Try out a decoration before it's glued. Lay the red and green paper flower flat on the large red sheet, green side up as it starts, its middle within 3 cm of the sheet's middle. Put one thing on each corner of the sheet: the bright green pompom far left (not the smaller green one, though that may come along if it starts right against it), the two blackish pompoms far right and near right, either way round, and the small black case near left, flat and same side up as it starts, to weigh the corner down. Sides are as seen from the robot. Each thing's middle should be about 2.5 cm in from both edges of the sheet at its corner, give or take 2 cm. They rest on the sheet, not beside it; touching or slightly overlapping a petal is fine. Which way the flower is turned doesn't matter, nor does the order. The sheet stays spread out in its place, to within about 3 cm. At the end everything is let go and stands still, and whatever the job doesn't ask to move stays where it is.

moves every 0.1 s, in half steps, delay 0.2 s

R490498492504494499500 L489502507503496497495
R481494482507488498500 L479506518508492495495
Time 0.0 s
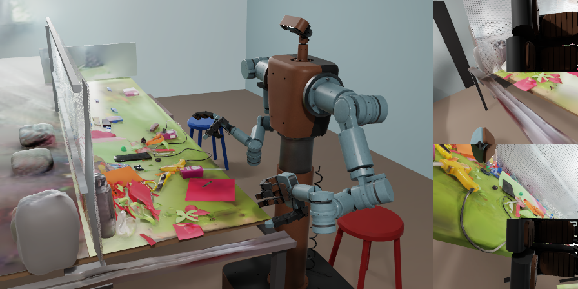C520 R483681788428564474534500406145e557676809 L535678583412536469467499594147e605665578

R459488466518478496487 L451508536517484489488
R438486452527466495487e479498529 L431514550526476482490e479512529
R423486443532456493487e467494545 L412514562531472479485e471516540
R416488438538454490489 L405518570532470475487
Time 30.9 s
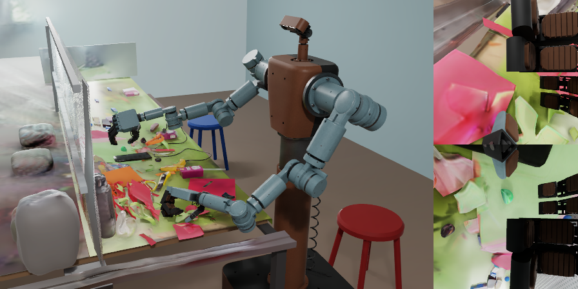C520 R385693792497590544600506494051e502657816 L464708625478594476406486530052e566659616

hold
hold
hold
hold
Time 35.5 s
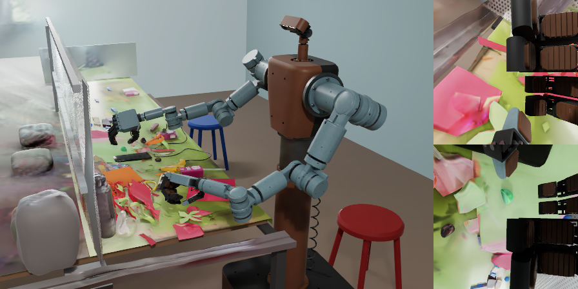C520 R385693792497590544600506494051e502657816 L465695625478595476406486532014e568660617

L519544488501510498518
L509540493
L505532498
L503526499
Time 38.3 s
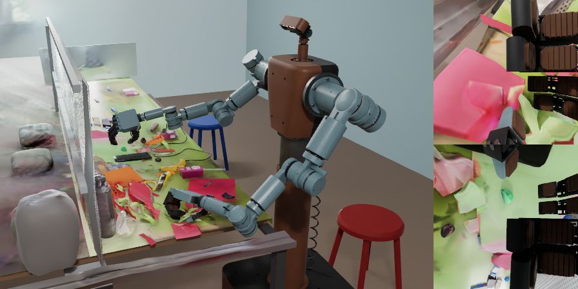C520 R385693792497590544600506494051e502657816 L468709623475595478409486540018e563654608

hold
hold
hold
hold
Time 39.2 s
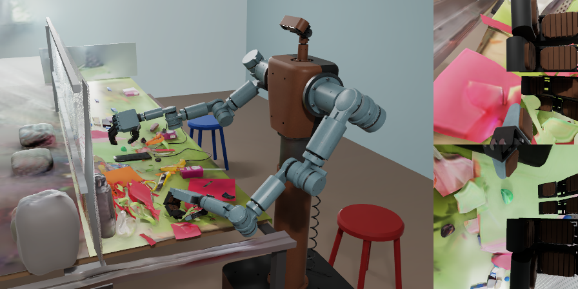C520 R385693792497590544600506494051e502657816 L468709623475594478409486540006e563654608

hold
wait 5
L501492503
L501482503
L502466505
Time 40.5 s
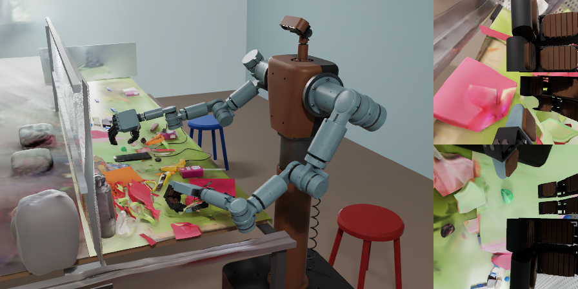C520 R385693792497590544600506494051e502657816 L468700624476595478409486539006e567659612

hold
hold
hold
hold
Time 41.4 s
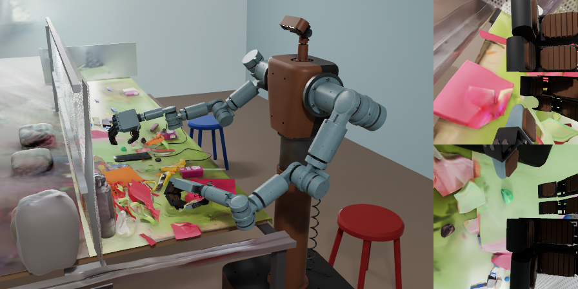C520 R385693792497590544600506494051e502657816 L469699624476595478409486540006e568660613

hold
hold
hold
hold
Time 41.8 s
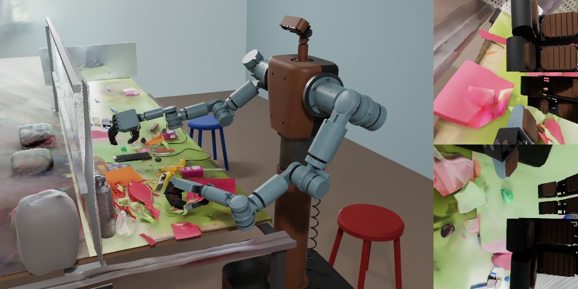C520 R385693792497590544600506494051e502657816 L469699624476595478409486540004e568660613

hold
hold
hold
hold
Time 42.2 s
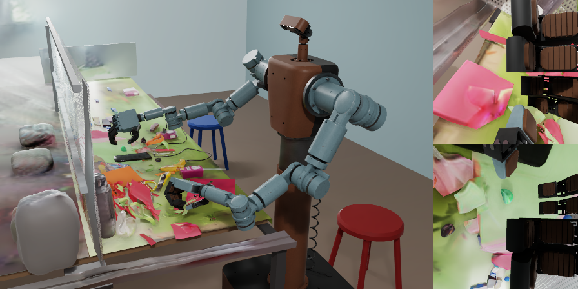C520 R385693792497590544600506494051e502657816 L469699624476595478409486540004e568660613

hold
L500486500
L500474500
L503450514501502498500
L507430528503502499500
L516454567506504496500
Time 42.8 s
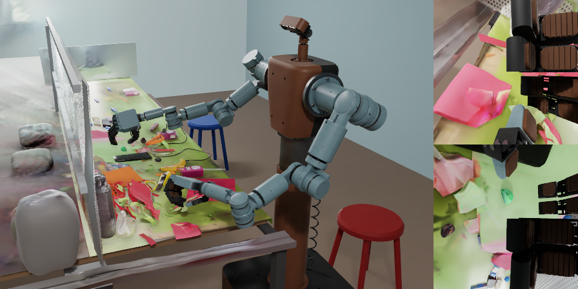C520 R385693792497590544600506494051e502657816 L469693626478595480409487540004e569661615

L527486603510508491500
L532500618512508490500
L532500618512508490500
L532502618512508490500
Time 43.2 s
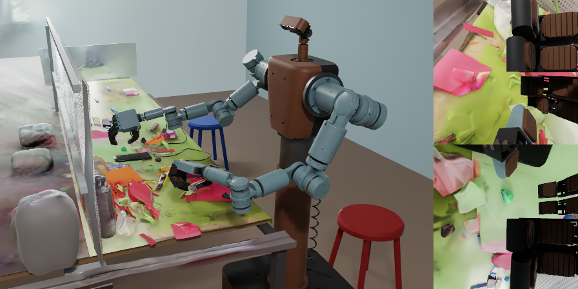C520 R385693792497590544600506494051e502657816 L474687644482598487410489543004e572663624

L530500617514508490500
L530506613514508490500
L528512606512508490500
L518540568506506494500
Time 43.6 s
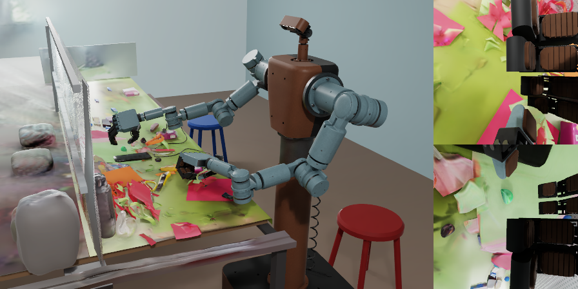C520 R385693792497590544600506494051e502657816 L480688669489599497412492547004e576665635

L510566531
L505568510
L503558503
L502542501
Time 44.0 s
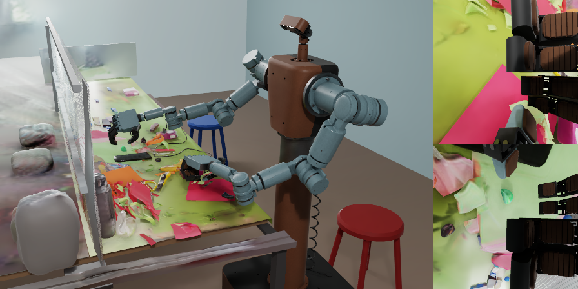C520 R385693792497590544600506494051e502657816 L483699679491600500414493550004e578664640

L500532500
L500514500501500498521
L500502500501500498521
L498494499500500500535
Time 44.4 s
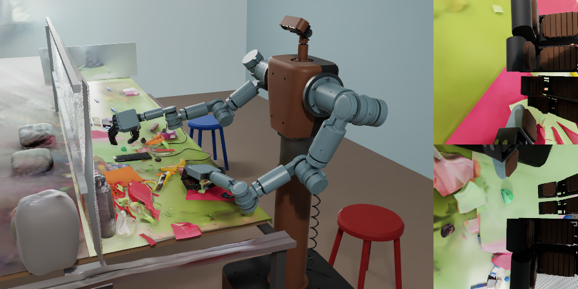C520 R385693792497590544600506494051e502657816 L483706679493600501414493550013e576664639

L500492500500500500528
L500496500500500500513
hold
hold
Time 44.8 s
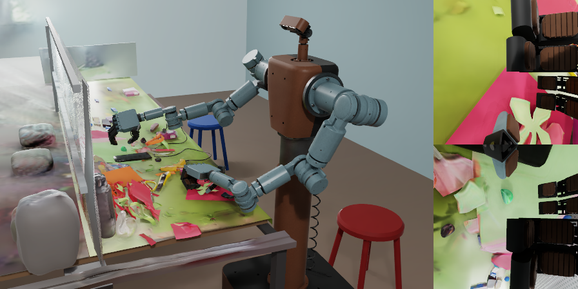C520 R385693792497590544600506494051e502657816 L483705679493600501413493549046e576664639

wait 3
R498502510 L493494489
R497504520504498501500 L488488479
R495514537508494501500 L479468465
R491522548511492500500 L474450454
R493530538507496498500 L484426445
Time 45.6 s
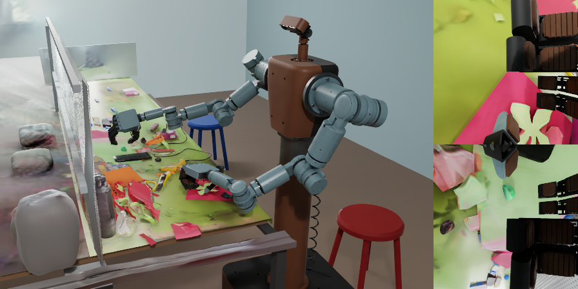C520 R384695795495588547600507497052e502657816 L481702675494600501413494549046e575663637

R498534518 L498408440
R499532502 L530434422
R501526498 L557466408
R501514498 L567482403
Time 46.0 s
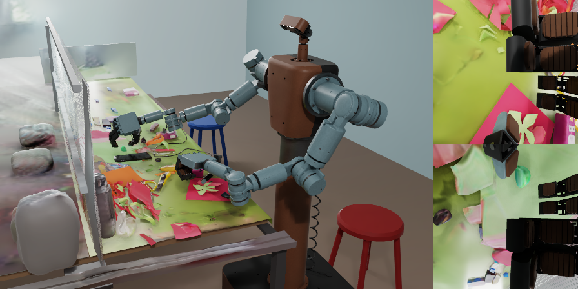C520 R383701802495586551600507499052e501658814 L482685662493600502413493549046e574664630

R501504498 L567480401
L567480401
L567482401
L561484413
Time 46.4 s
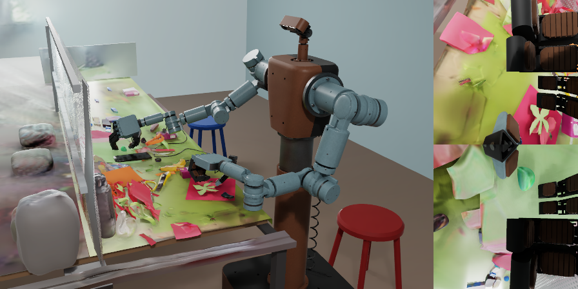C520 R383703801495586550600507499052e501658812 L496680641493600502413493550046e581670620

L553484423
L536490447
L520496467
L510498484
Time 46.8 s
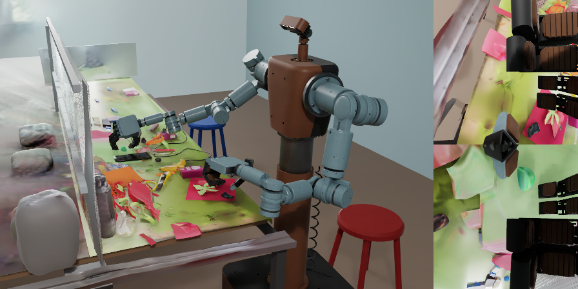C520 R383703801495586550600507499052e501658812 L507677625493600501413493549046e586672611

L502498494
hold
hold
R498504499500500500489
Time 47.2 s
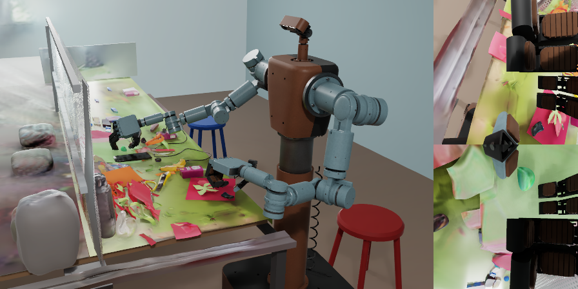C520 R383703801495586550600507499052e501658812 L508677624493600501413493549046e587672609

R499510497500500500489
R501512498498500499486
R501512498498500499489
R500512500500500500484
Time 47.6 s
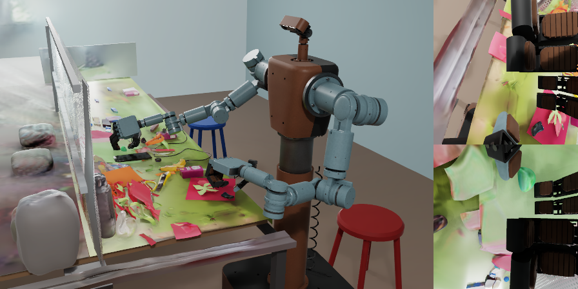C520 R383705801495586550600507499033e501658811 L508677624493600501413493549046e587672609

R499512497498500499488
R501508498498500499491
R501504498500500500494
hold
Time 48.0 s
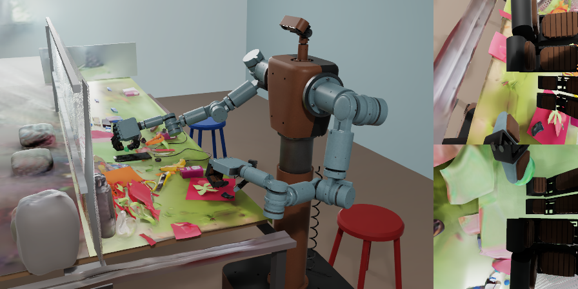C520 R383707801495587550600506499011e500658810 L508677624493600501413493549046e587672609

hold
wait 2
R502492501
R506484500
R508480501
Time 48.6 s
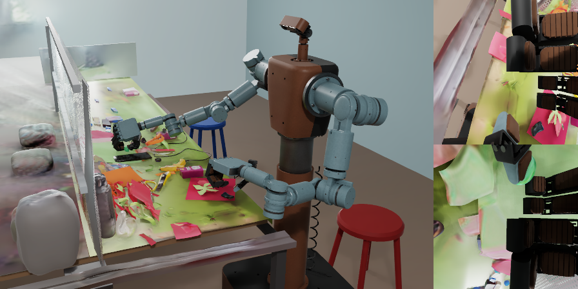C520 R383706800495587549600506499008e501658811 L508677624493600501413493549046e587672609

R508482503
R503490503
hold
hold
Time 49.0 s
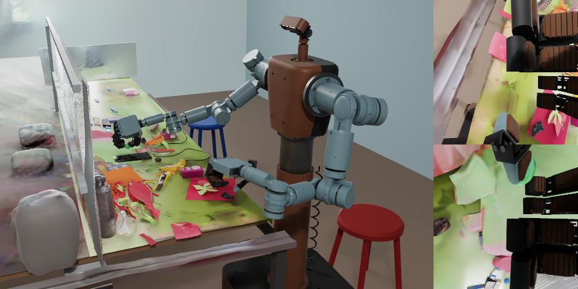C520 R384703800495587549600507499008e502659813 L508677624493600501413493549046e587672609

hold
R503486499
R503472499
R518460474
R538454448502496501500
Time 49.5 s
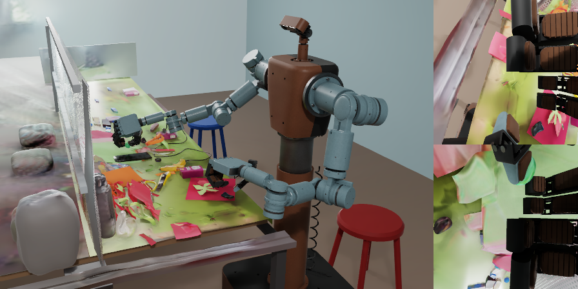C520 R385700800495587549600506499008e503658817 L508677624493600501413493549046e587672609

R559476419504488501500
R567498407506488502500
R573504397502488501500
R574502395500488500500
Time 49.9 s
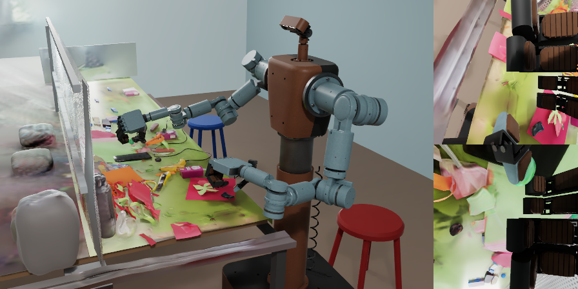C520 R395694784492587549600507503008e505656826 L508677624493600501413493549046e587672609

R572502394500490500500e497496497
R573502392498490499500e495500483
R571500396500488500500
R573500392498488499500
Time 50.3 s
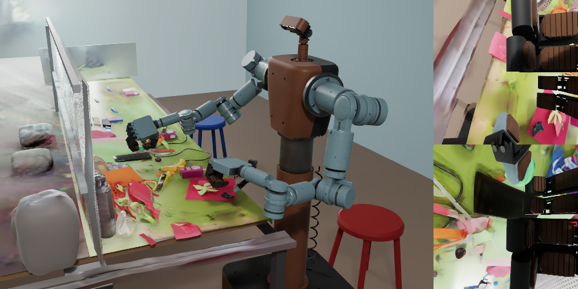C520 R411694762489587548599507511007e506657825 L508677624493600501413493549046e587672609

R573502390498490499500
R573502390498490499500
R573500390498490499500
R573498390498490499500
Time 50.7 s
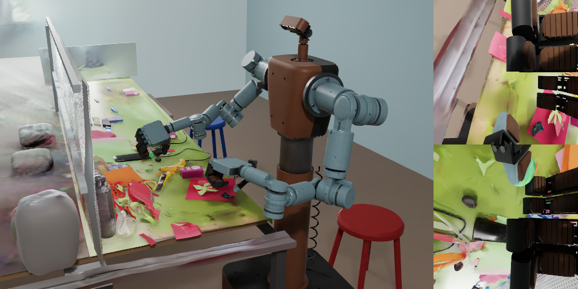C520 R426694739485587547598507518007e507660816 L508677624493600501413493549046e587672609

R574500388498488499500
R573500390498488499500
R573500392498490499500e507500426
R573498390498490499500e509496422
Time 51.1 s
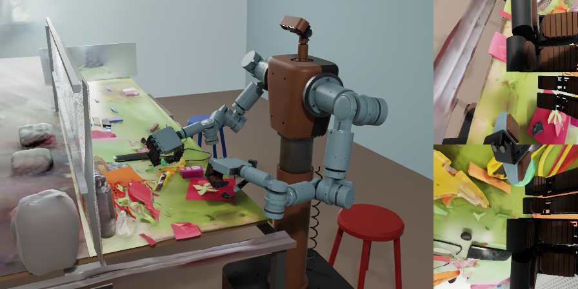C520 R441694716482588545596507526007e509662802 L508677624493600501413493549046e587672609

R572496390500488500500
R573498390500488500500
R573498392498490499500
R573496392498490499500
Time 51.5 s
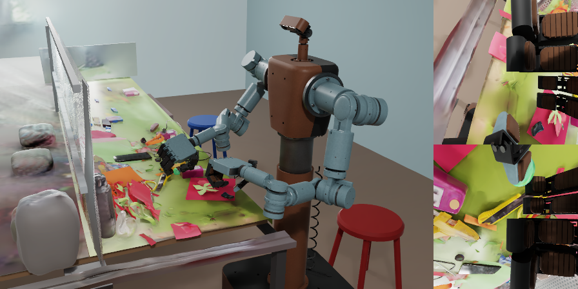C520 R457695694479588543594506533007e513662785 L508677624493600501413493549046e587672609

R563522408500492500500
R550548425499492502500
R524558462
R505558491
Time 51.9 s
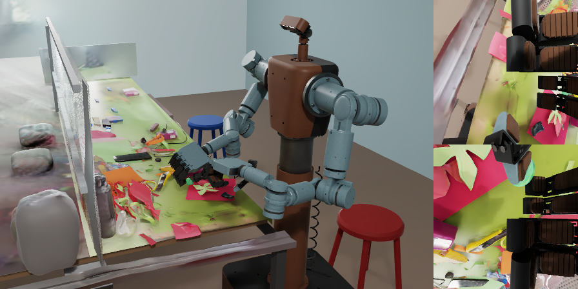C520 R469700674477589540592506538008e519659771 L508677624493600501413493549046e587672609

R499546502
R499530502
R502510501500500500517
R504494501500500500517
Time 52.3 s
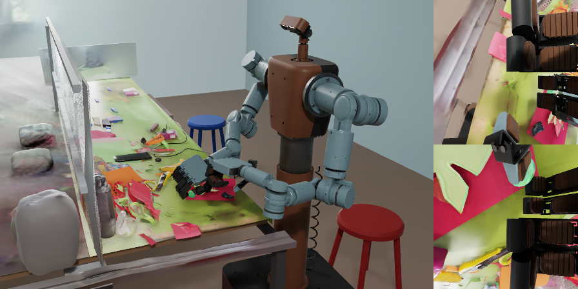C520 R470710673476588540592507539007e522658767 L508677624493600501413493549046e587672609

R506486502501500498529
R508484503501500498523
R504490501498500499511
hold
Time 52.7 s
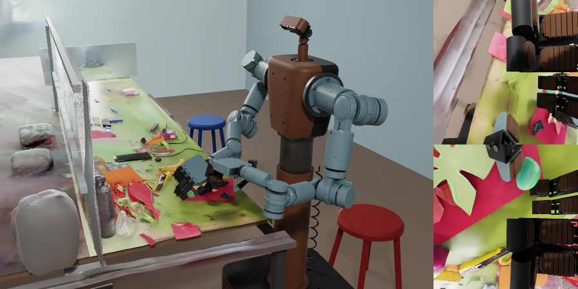C520 R472707673476588541592507539039e522659767 L508677624493600501413493549046e587672609

hold
hold
hold
R496488499
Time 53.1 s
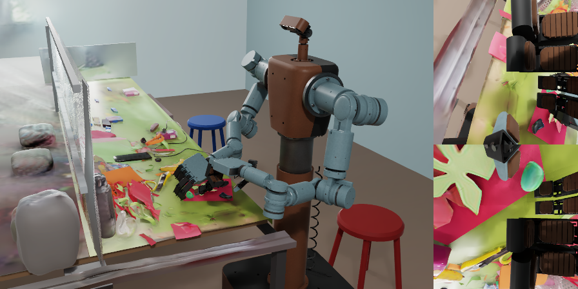C520 R472707673476588541592507539041e522659768 L508677624493600501413493549046e587672609

R494474498
R496442499500500500505
R497416503500500500505
R481436546495494496500
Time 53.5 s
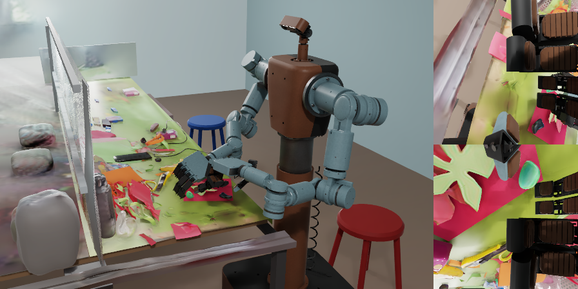C520 R471701674475587542592507540043e520660771 L508677624493600501413493549046e587672609

R464464589493486495500
R452488617492484497500
R453498619492482497500
R450504622496484499500
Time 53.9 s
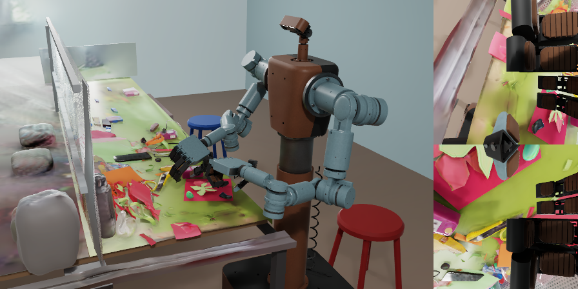C520 R465690688473590535587507548045e513662789 L508677624493600501413493549046e587672609

R450502622496484499500
R450502622496484499500e494476634
R449502624496484499500
R447502623496484499500
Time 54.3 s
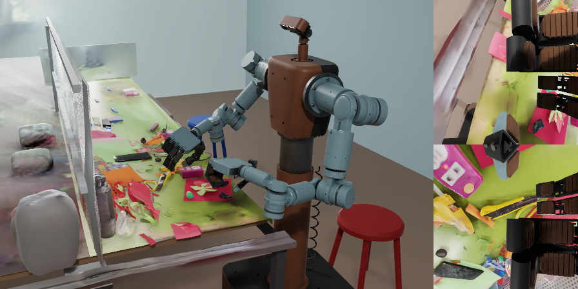C520 R455691713471592527580508559046e511662817 L508677624493600501413493549046e587672609

R450504622496486499500
R452504621495486496500
R453504619495484496500
R451500618494484498500
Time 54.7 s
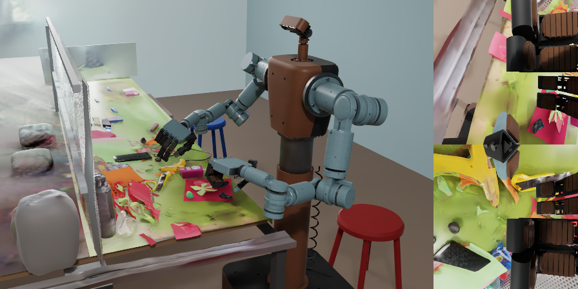C520 R446690738468593519571510569046e516660834 L508677624493600501413493549046e587672609

R451500618495484496500
R457514601494488498500
R462528582496490499500e474492489
R480534544499494497500
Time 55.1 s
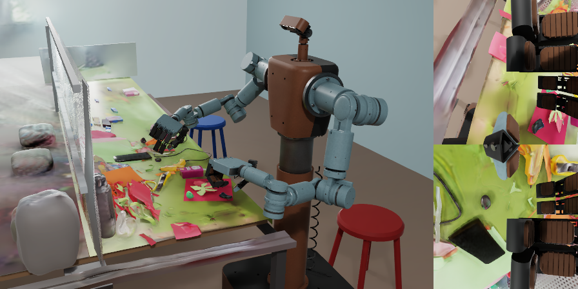C520 R436691762467594512563512577046e516657839 L508677624493600501413493549047e587672609

R491528512
R500516500
R500504500
hold
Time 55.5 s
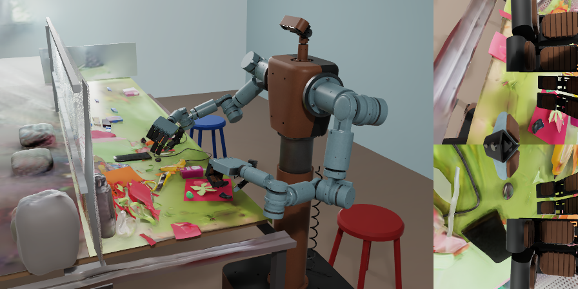C520 R434698768468594511561512579046e513657837 L508677624493600501413493549047e587672609

hold
R490506503499502502500
R481512506501502504500
R478532507502502505500
R475546506502502505500
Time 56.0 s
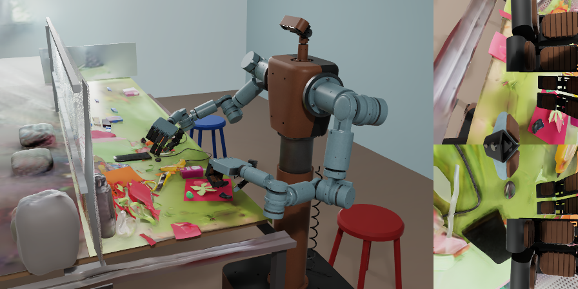C520 R432699768467594511561512578046e512657835 L508677624493600501413493549047e587672609

R487540502
R496528499
R501514498
R501504498
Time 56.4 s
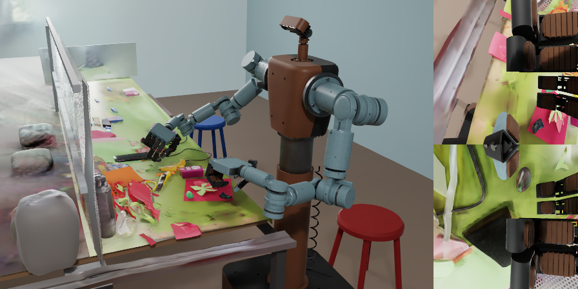C520 R429707770464593512562513578046e509658831 L508677624493600501413493549047e587672609

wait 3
R500502500
R500504500502500501500
R500504500
R500506500
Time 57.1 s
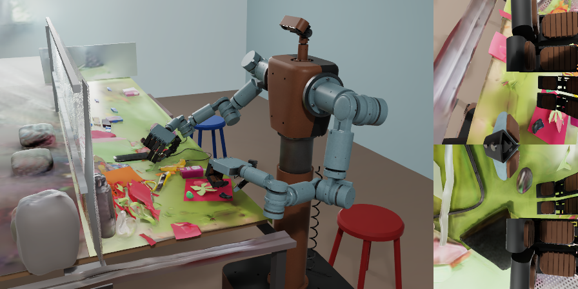C520 R429708769465593512562513578046e509658830 L508677624493600501413493549047e587672609

R500506500
R500500500
R500500500
hold
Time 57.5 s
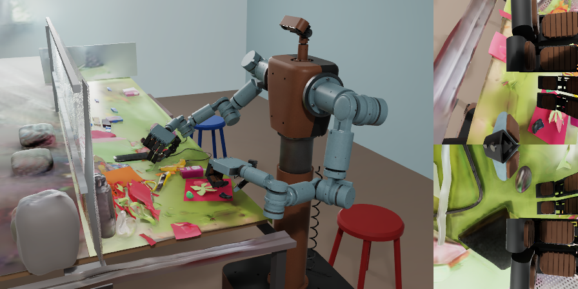C520 R428708769464593512562513578045e509658829 L508677624493600501413493549047e587672609

hold
R501504503500500500493
R501506503500500500493
R502508501500500500485
R500510500500500500490
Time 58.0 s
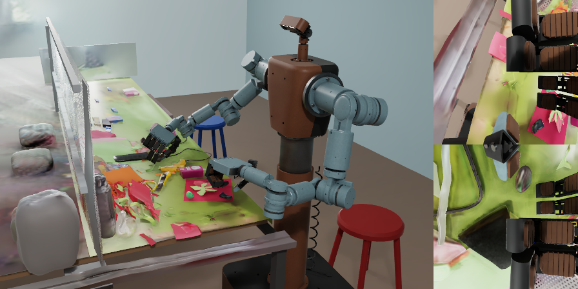C520 R428708769464592512561514578040e509658829 L508677624493600501413493549047e587672609

R499512502500500500487
R501512503501500498489
R501510503501500498489
R506512500
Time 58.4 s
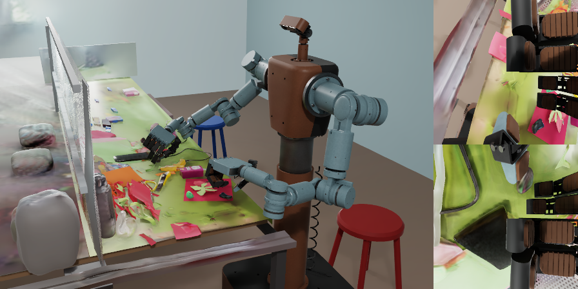C520 R428709769464593511562515577012e508658828 L508677624493600501413493549047e587672609

R503500497
hold
hold
hold
